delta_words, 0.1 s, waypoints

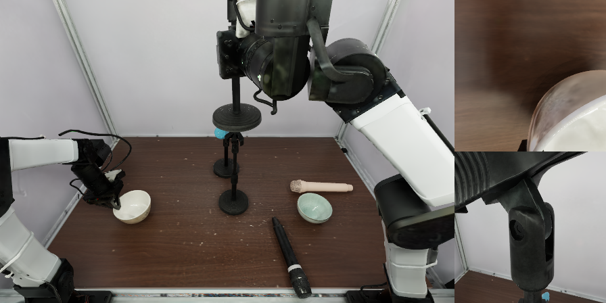R 16 88 421, -26 2 97, 96 -5 26, 11. L -364 588 440, 19 98 0, 98 -19 0, 5. Camera 645, 0 63 78, 100 0 0

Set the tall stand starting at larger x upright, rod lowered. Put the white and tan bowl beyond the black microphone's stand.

R left 52 down 17 near 16 ccw 8 tipleft 1 close 11 L near 4 tipnear 1 tipright 1 close 5
